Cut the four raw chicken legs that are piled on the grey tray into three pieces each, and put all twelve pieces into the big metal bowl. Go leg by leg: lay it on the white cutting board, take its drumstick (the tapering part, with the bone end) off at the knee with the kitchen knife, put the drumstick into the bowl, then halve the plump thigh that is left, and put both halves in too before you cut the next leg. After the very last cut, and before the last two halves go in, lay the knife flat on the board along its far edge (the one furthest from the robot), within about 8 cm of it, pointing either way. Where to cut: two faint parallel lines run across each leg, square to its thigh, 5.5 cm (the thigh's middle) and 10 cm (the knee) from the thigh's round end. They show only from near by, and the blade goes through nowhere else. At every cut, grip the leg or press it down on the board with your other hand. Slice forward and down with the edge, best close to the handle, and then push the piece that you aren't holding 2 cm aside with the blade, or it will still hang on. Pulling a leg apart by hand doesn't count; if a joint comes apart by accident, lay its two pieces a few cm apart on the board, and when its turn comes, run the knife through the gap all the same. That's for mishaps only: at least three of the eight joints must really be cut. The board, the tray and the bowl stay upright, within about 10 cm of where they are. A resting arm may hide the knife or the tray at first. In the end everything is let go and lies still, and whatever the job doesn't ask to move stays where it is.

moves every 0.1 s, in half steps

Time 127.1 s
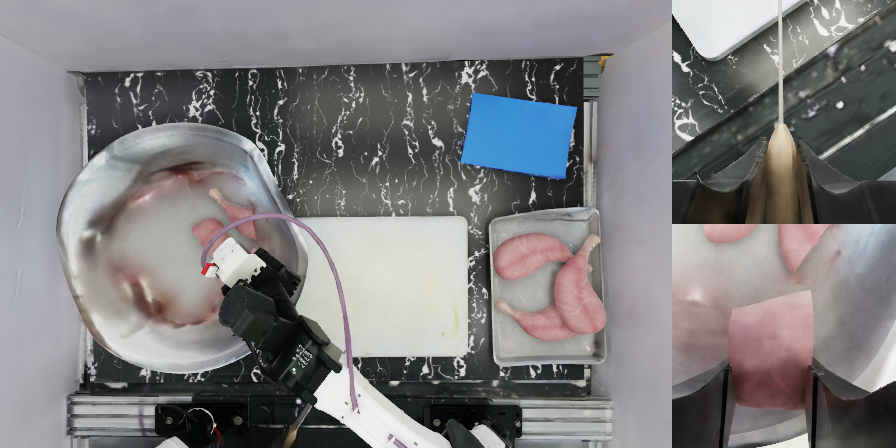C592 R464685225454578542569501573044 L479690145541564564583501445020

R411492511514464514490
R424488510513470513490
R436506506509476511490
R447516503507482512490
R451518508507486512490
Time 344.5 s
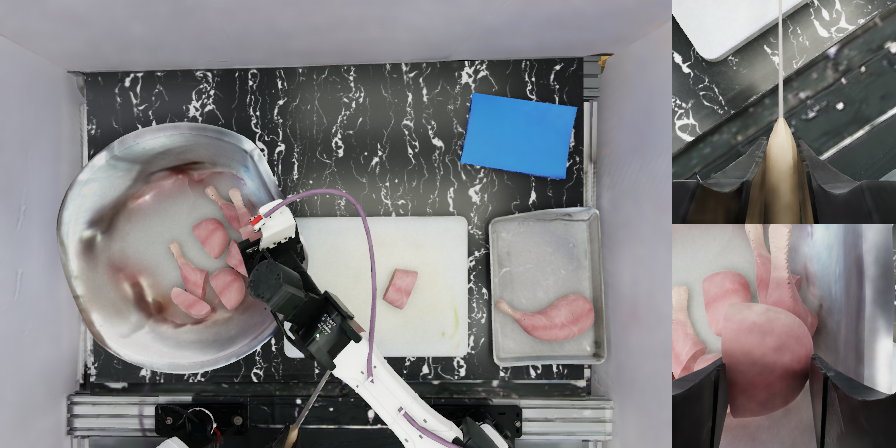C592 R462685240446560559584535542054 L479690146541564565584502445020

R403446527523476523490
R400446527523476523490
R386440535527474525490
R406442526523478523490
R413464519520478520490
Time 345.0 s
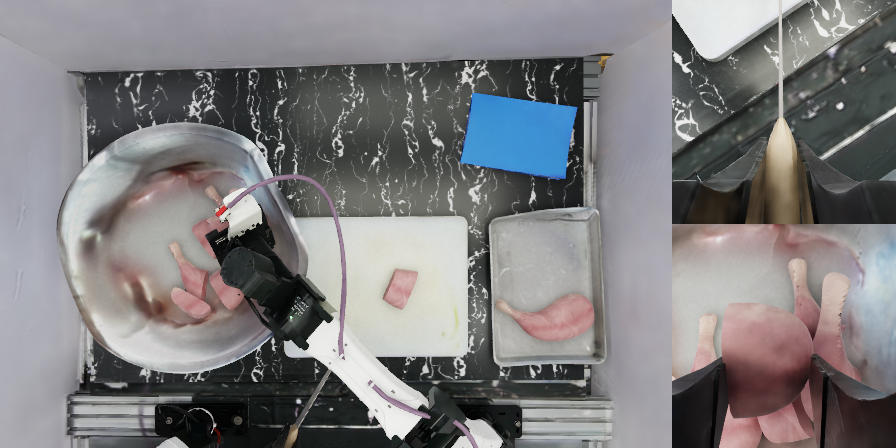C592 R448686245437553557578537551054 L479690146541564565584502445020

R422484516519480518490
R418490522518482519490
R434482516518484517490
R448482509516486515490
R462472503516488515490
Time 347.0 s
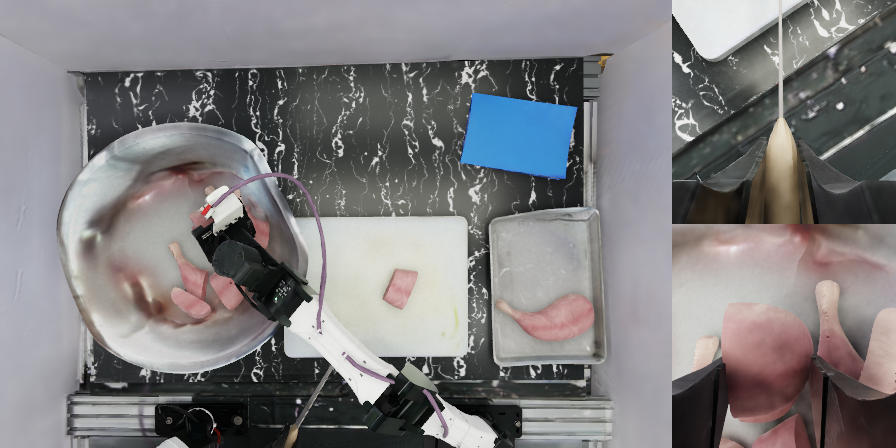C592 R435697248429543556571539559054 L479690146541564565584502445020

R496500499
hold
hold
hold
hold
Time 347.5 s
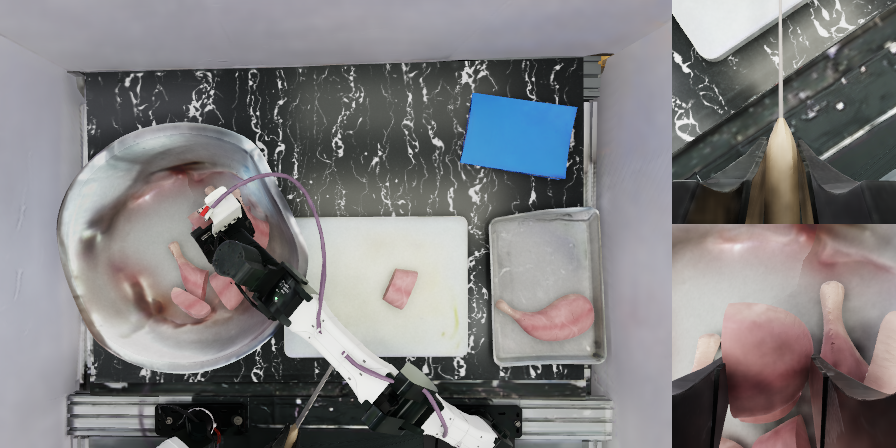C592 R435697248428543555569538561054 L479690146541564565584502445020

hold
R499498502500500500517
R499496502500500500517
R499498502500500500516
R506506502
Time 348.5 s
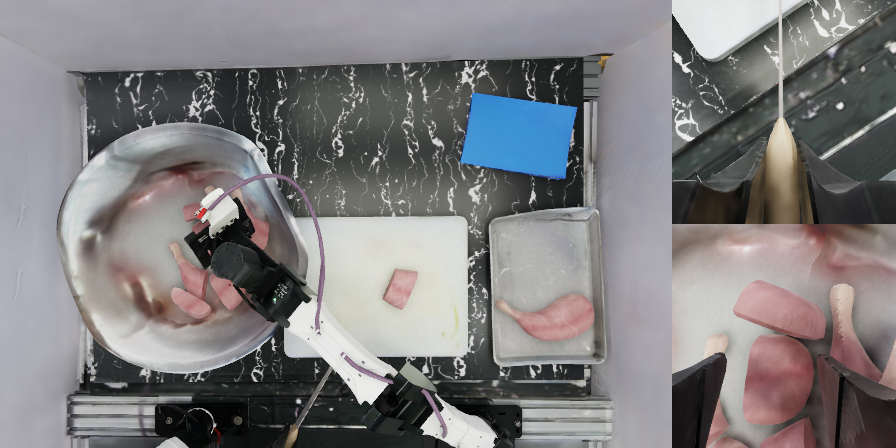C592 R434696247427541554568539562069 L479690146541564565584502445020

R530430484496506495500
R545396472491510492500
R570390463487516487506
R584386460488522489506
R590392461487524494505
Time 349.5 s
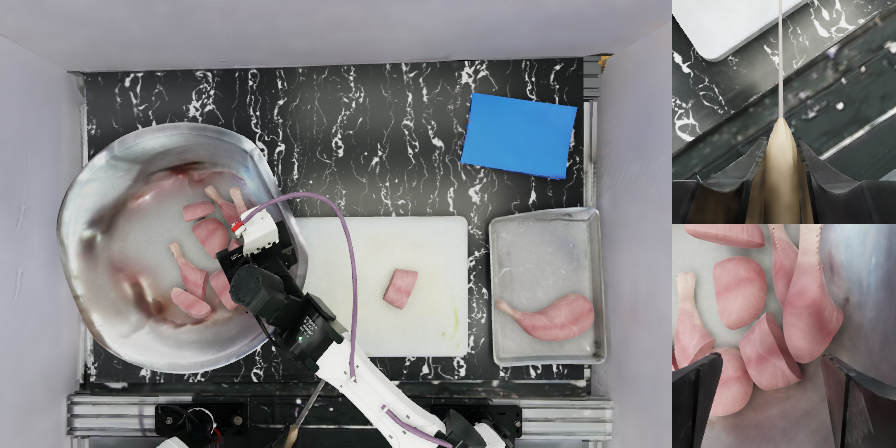C592 R459688236448565555585532542075 L479690146541564565584502445020

R606446477489528495500
R606446474489528495500
R606448474489528495500
R608456471487528494500
R616472469485530490500
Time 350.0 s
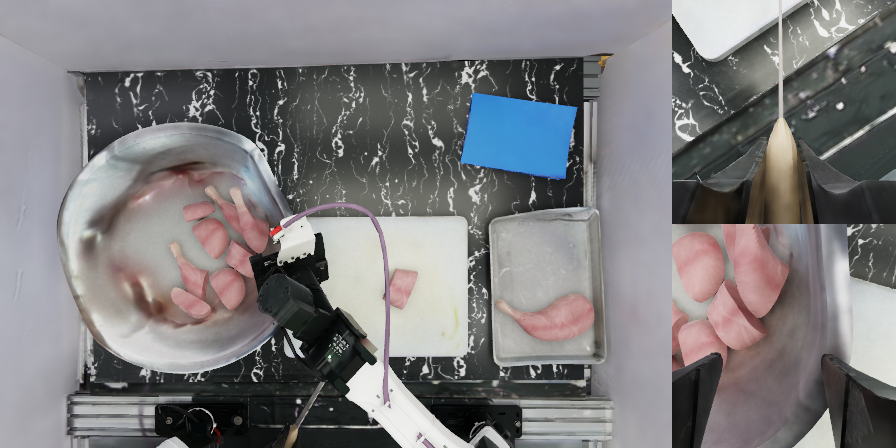C592 R476684231459572555591530528075 L479690146541564565584502445020

R622484468483530486500
R616484466484530487500
R610484465485528490500
R608484464487528491500
R609488466488528489500
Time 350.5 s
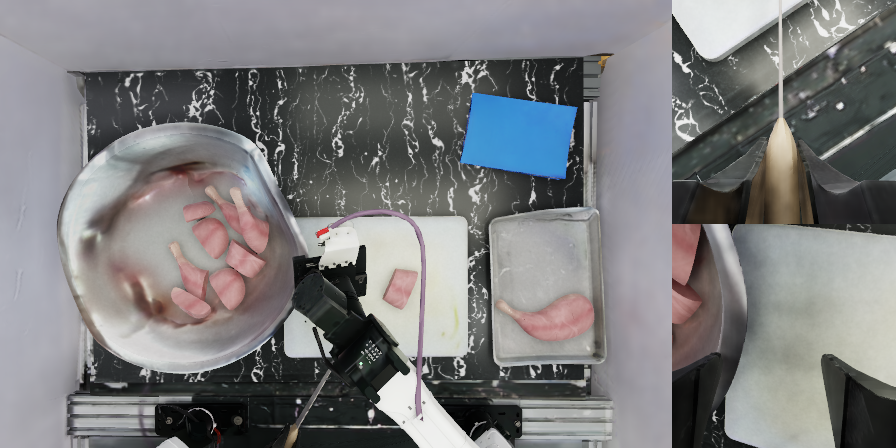C592 R495686226475583551597522512075 L479690146541564565584502445020

R609494466488530489500
R607500465486528488500
R608504464486528488500
R606504463486528488500
R606506463487528487500
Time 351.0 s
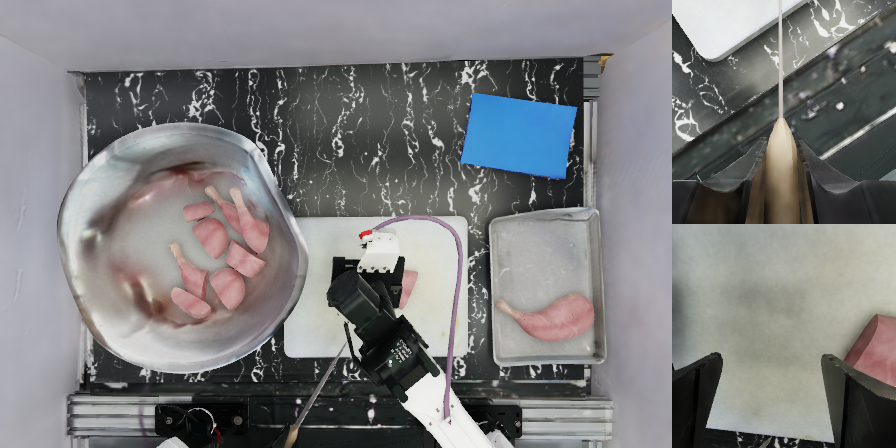C592 R513691221489589543599513497075 L479690146541564565584502445020

R604506463489528488500
R576498471494522491500
R570500474494520491500
R560500478496518492500
R561506476496518492500
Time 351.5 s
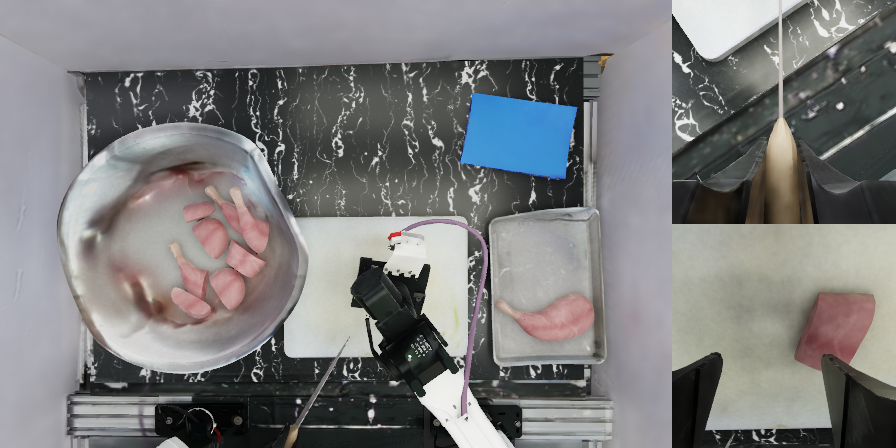C592 R524695217499593537599506487075 L479690146541564565584502445020

R561506476496518492500
R552500479497516493500
R540492483501514496500
R534492484502512497500
R534494484502512497500
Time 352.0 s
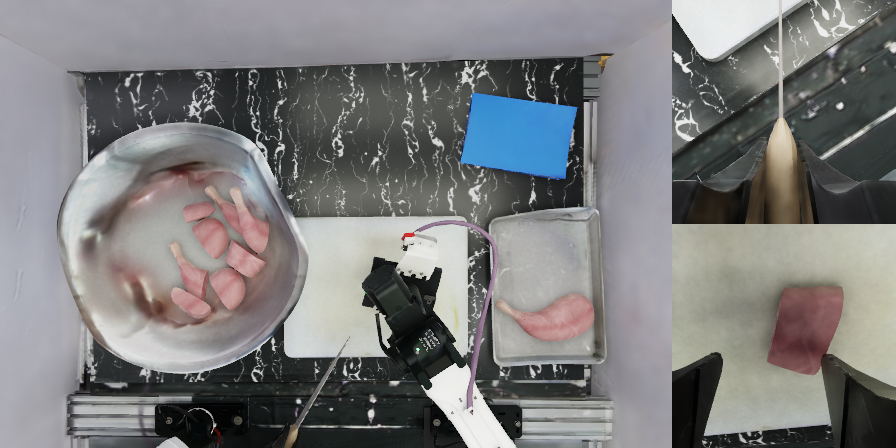C592 R530698215505594533598502482075 L479690146541564565584502445020

R534494484502512497500
R532494488502512497500
R531494489502512497500
R528492490501512498500
R527492489503510499500
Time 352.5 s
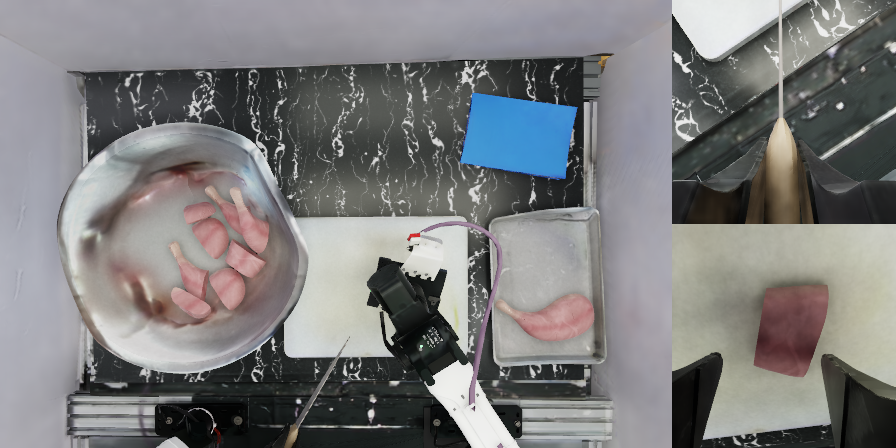C592 R533699214507595531598500479075 L479690146541564565584502445020

R522490488503510499500
R518490488503508499500
R516484491504508501500
R514484493506508499500
R514484493506508499500
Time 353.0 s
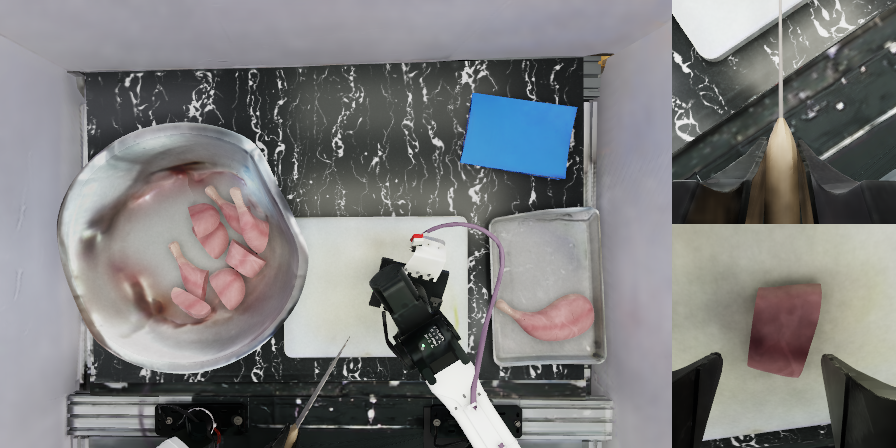C592 R534700214508595531597499478075 L479690146541564565584502445020

R513484494506506499500
R511490495
R508498496
R505504496
R502506497
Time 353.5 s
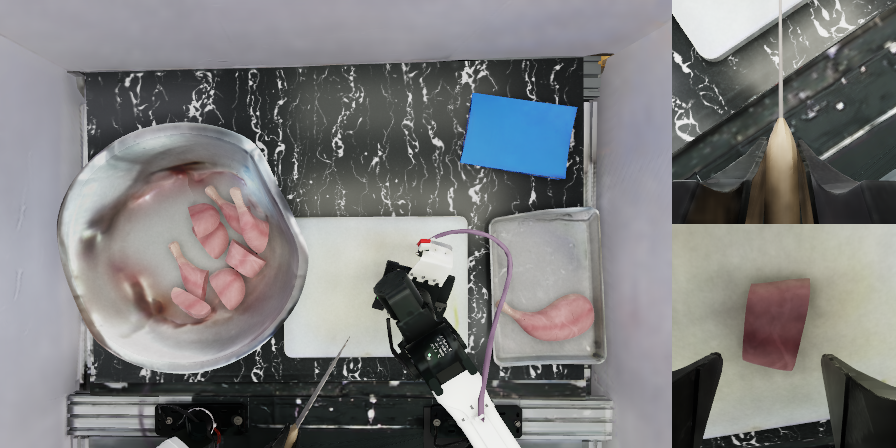C592 R535698213509594533597500475075 L479690146541564565584502445020

hold
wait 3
R499508502497510501500
R499512502497518501500
R499516502497526501500
R498520503498530499500
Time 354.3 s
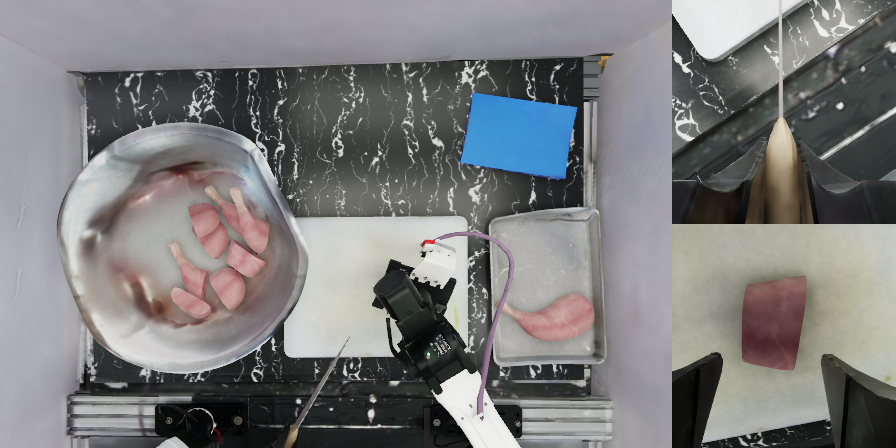C592 R536699213511594532595500468075 L479690146541564565584502445020

R497532505498522499500
R497540505500514500500
R495546504500506500500
R494550506
R491546511
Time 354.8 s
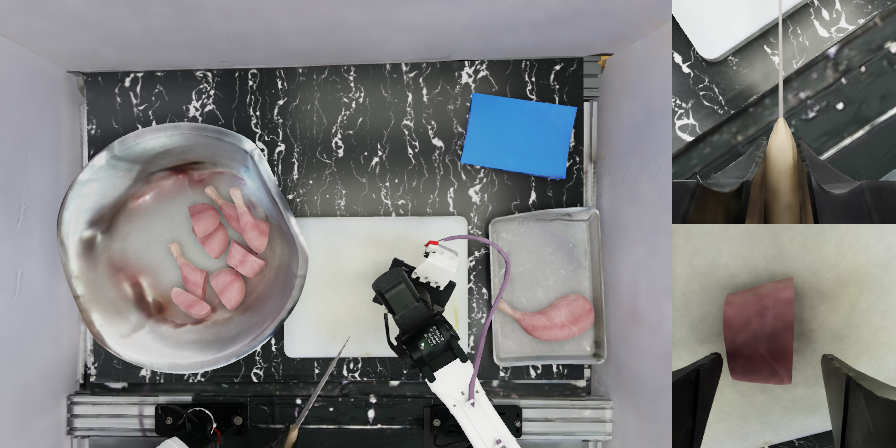C592 R537705212514595529592498461075 L479690146541564565584502445020

R488540514
R488532514
R488528514
R489520512
R491516511
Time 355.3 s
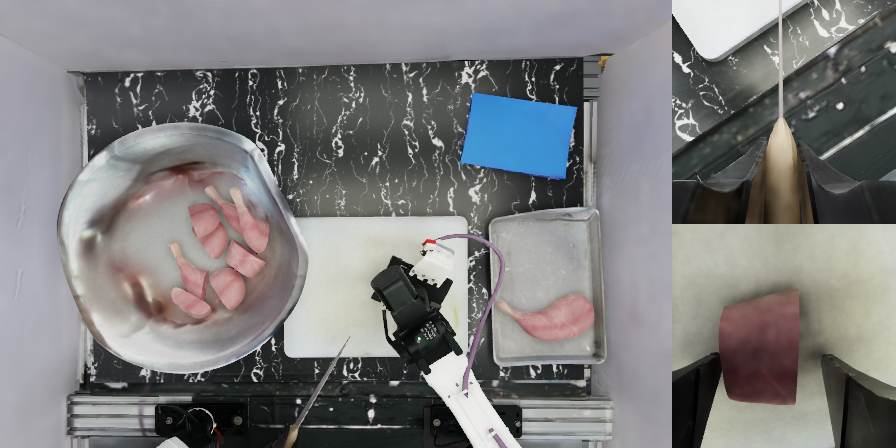C592 R537709212514595530592499461075 L479690146541564565584502445020

R492512509503500499460
R492512509503500499460
R493512507502500501460
R494512506500500500460
R494512506500500500460
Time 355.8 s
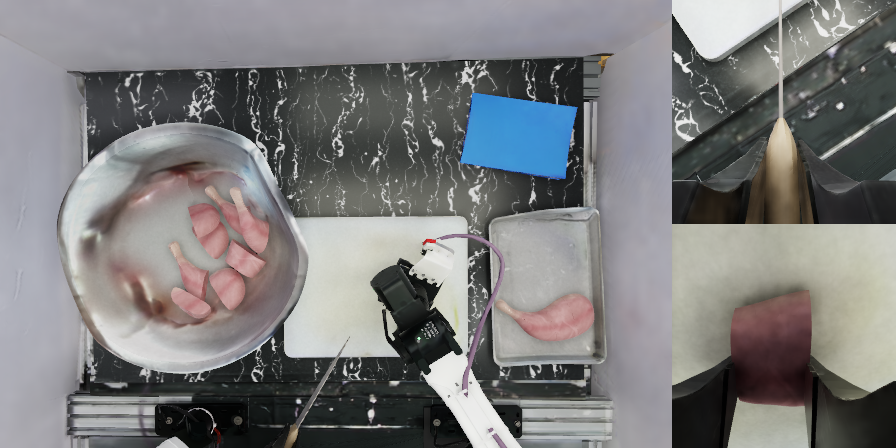C592 R536709213513594530592500461044 L479690146541564565584502445020

R494510506500500500460
R492488504505494503490
R491464506508490506490
R477422509515478510490
R463382512522468517490
R426356518529460524490
R427370516526466522490
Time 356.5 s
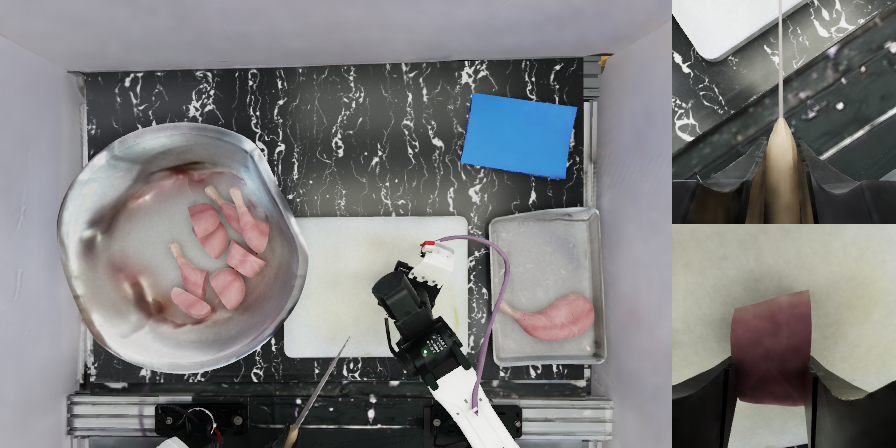C592 R533700215507592538595506469044 L479690146541564565584502445020

R401378516525462524490
R388394510522460522490
R370388512524456525490
R394404511519464522490
R391410512519464522490
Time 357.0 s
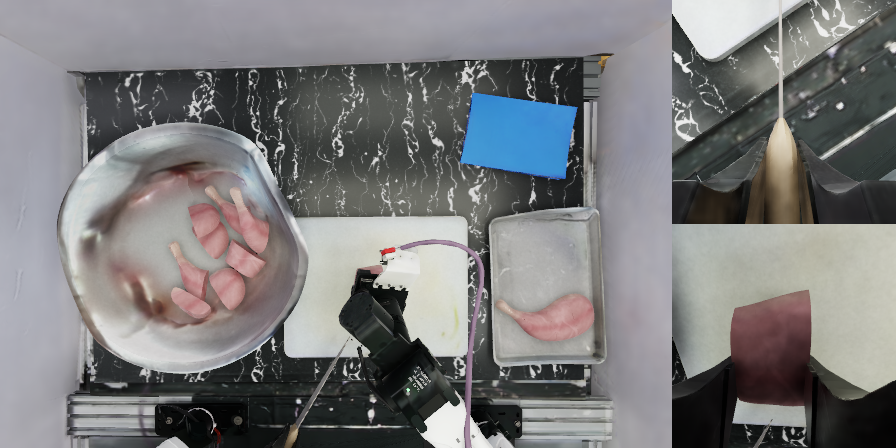C592 R514685217489586550598519489044 L479690146541564565584502445020

R387414514522464522490
R376416516523462523490
R369414514527460525490
R375418515526462527490
R405430516521470523490
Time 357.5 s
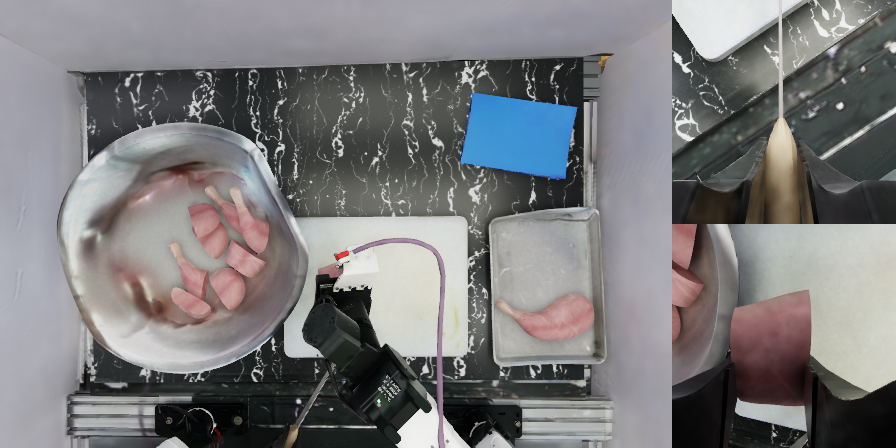C592 R497678219475580554596525507044 L479690146541564565584502445020

R404436518521470523490
R397440518522470524490
R379438516526466527490
R391438512524470525490
R391436512524468525490
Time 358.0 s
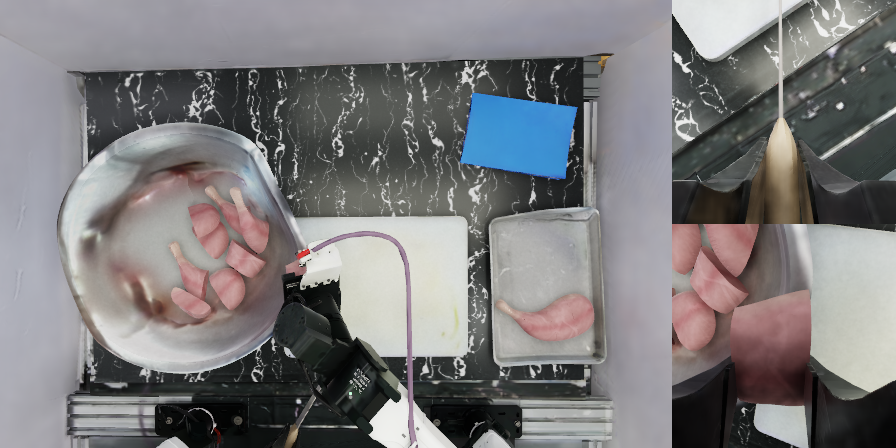C592 R483679221465576555594529520044 L479690146541564565584502445020

R391434516526468527490
R377434522528466530490
R392436515524470528490
R390436511524470528490
R386430513526468529490
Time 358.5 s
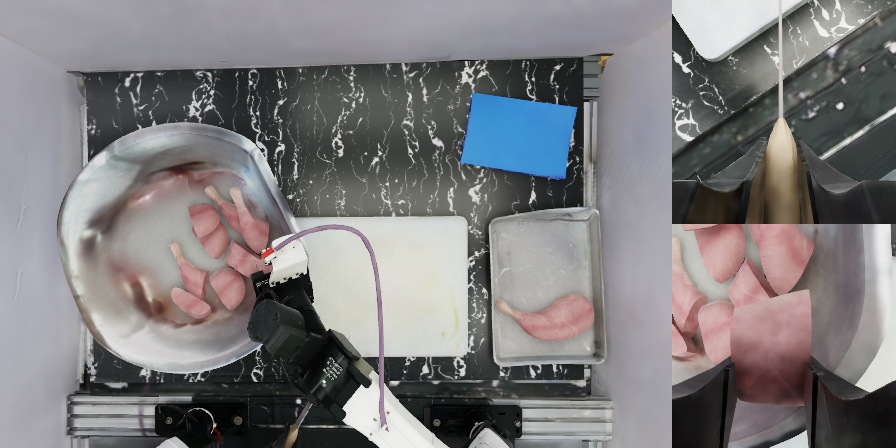C592 R469681224454570555589533532044 L479690146541564565584502445020

R374424517529466532490
R390424514526470529490
R389426508526468529490
R387424507526468529490
R374420513529464532490
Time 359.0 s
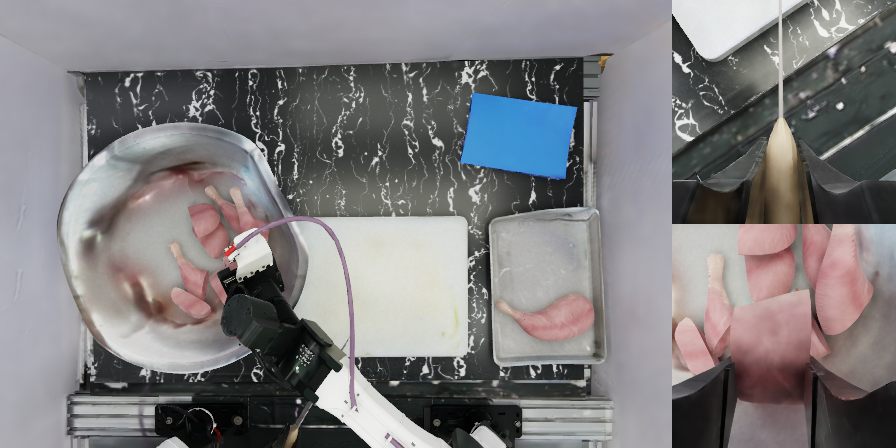C592 R453682227443562554582536545044 L479690146541564565584502445020

R392422508526468529490
R392426503526466529490
R392426503528466530490
R377420508531464533490
R395418503528468530490
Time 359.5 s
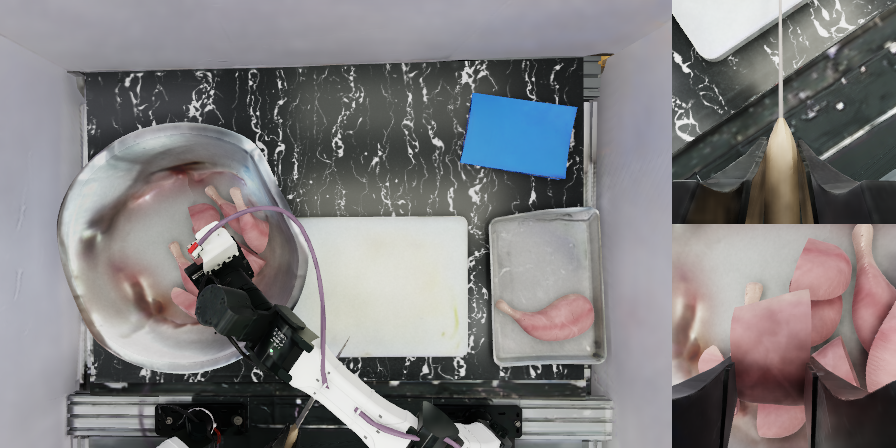C592 R437684231433553551573537557044 L479690146541564565584502445020

R410444495524472525490
R425464491519476522490
R424474495519478522490
R435464497517482521490
R446464495516484520490
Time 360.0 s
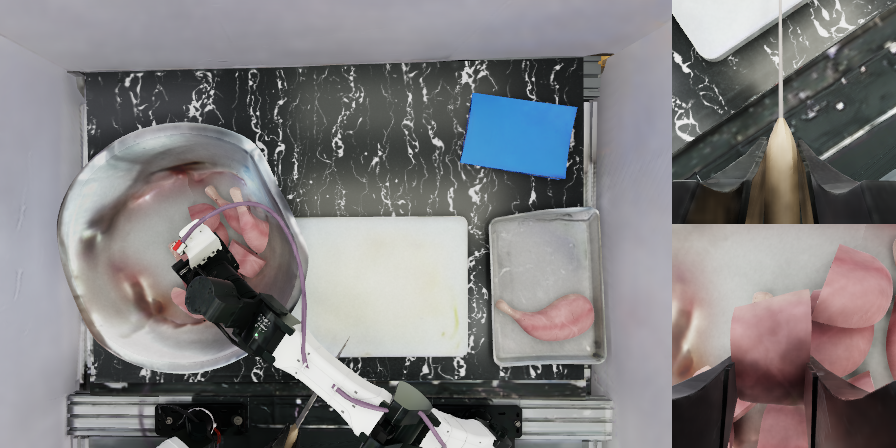C592 R429695231429552548569537562044 L479690146541564565584502445020

R454452493516484520490
R456440495516486523490
R456440495516486523490
R459442492516486520490
R462448492514486519490
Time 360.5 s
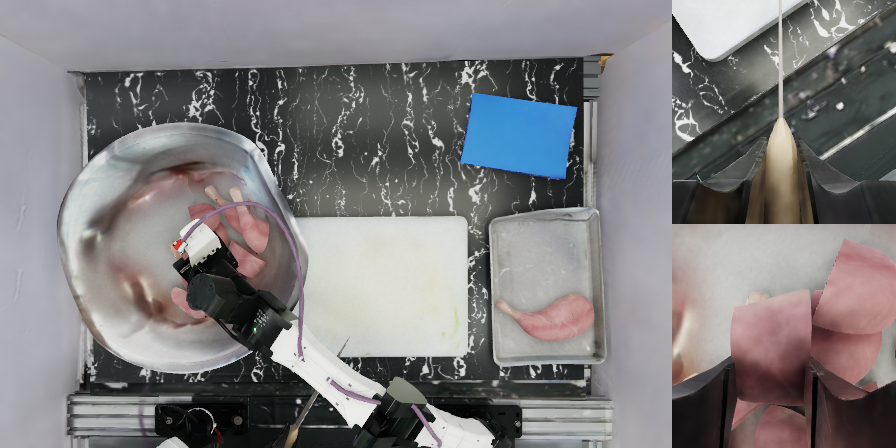C592 R427699231428550548568537563044 L479690146541564565584502445020

R466450490512486518490
R468452491513486516490
R471458490512486515490
R472464488510486514490
R472468488510486514490
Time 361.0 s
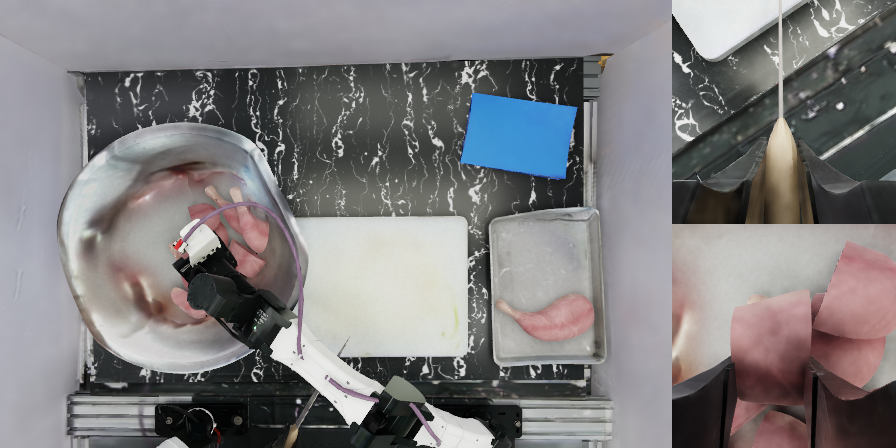C592 R426700232428549549568537563044 L479690146541564565584502445020

R472464488510486514490
R473460487510486514490
R474460488509486511490
R476460486509488511490
R477458487509488511490
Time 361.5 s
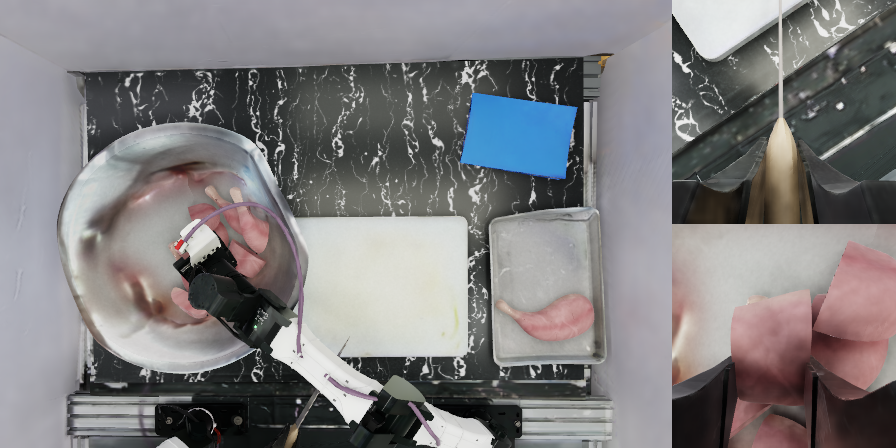C592 R426701232427548549567537564044 L479690146541564565584502445020

R477458487509488511490
R477458487508488510490
R481460492508490510490
R486464496504494508490
R492466502504498508490
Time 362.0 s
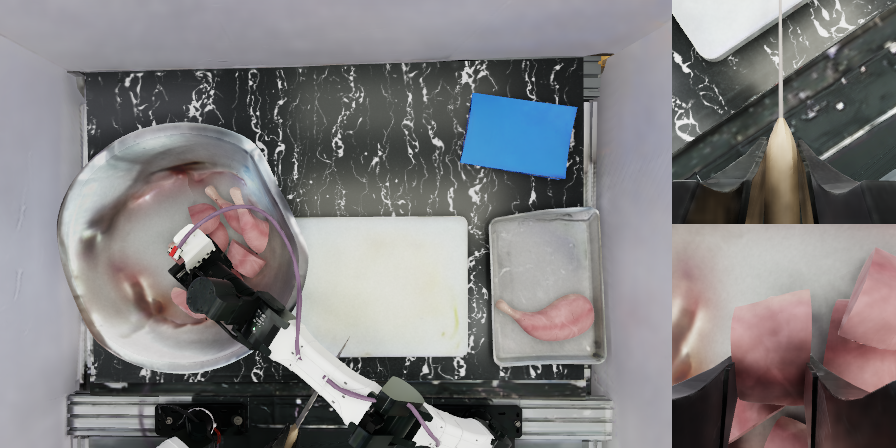C592 R423699230423545545562538568044 L479690146541564565584502445020

R497470505
R498472506
R499476504
R499478504
R499478504
R501478503
R501480503
R501480503
R501480503
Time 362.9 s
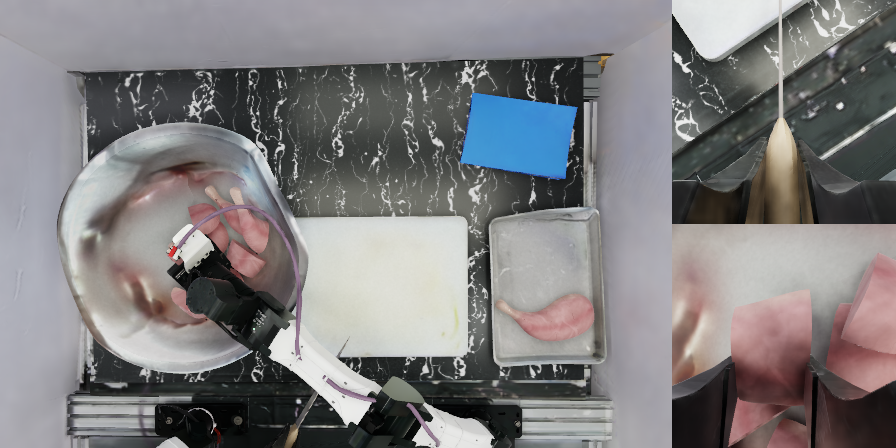C592 R423698230422544545562538569044 L479690146541564565584502445020

R501480503
R501484503
R501490503
hold
R502506501
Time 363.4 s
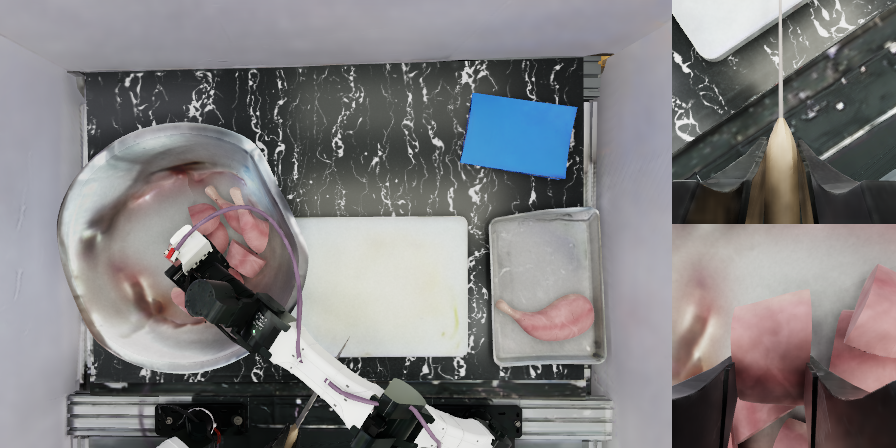C592 R423695230422542546561538569044 L479690146541564565584502445020

R500506500
R500506500
R500506500
R502506501
R500506500
R500506500
R500506500
R500506500
R500506500498500499517
R500506500498500499517
R500506500498500499516
R501512498
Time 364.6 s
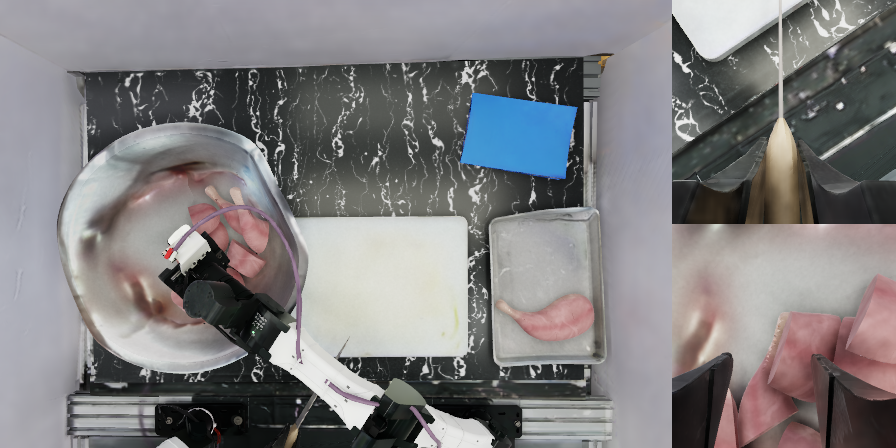C592 R422693230421541547561538569060 L479690146541564565584502445020

R505522496
R505522496
R505522496
R509498494
R514476490
R535440480494508494500
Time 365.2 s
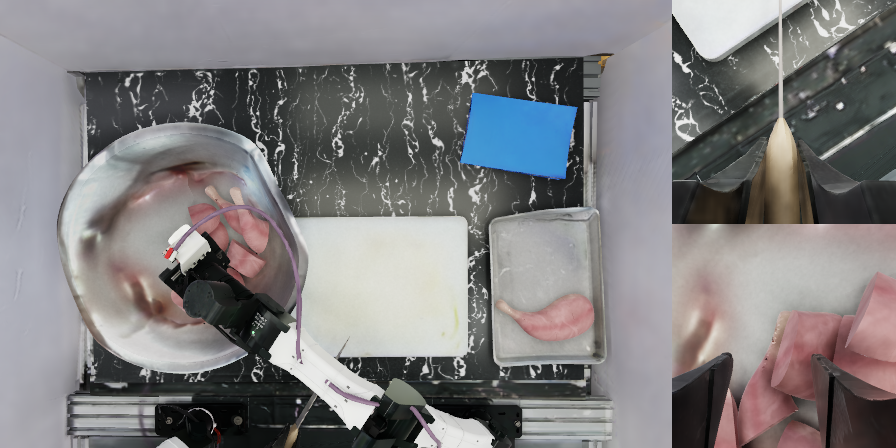C592 R423693230422542546561538569060 L479690146541564565584502445020

R554400469493514493500
R580400466493522493528
R593418473493528496528
R601464474491532492521
R576510483491526492500
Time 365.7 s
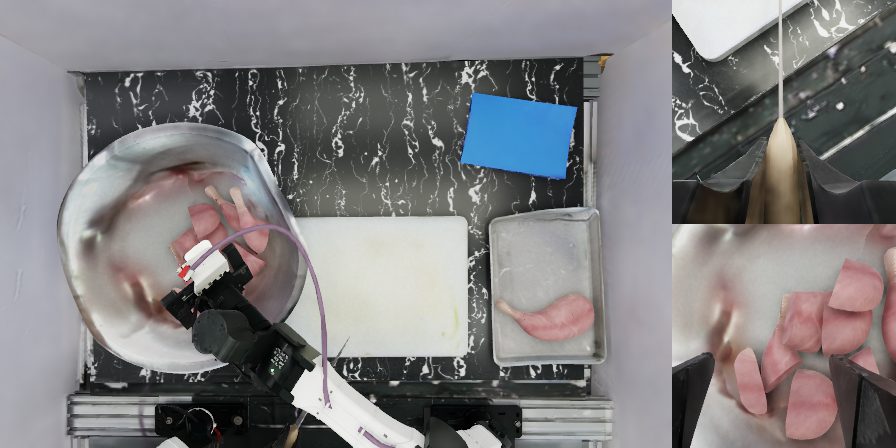C592 R437675225428545553569540560087 L479690146541564565584502445020

R574532489491526489500
R579532490491526492500
R594522488491530492500
R578498494497526498500
R575480499500526500500
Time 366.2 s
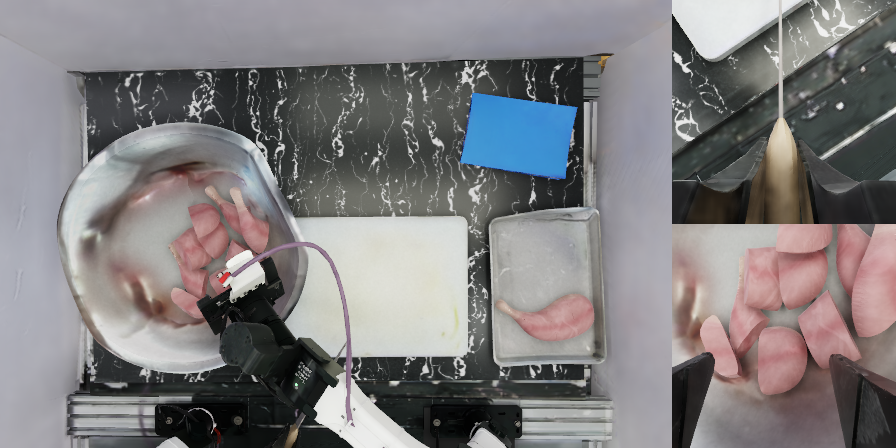C592 R450680221438552558579539548087 L479690146541564565584502445020

R580486498498528499500
R600506494494532494500
R587514500494528494500
R592516503493528493500
R599518503492530490500
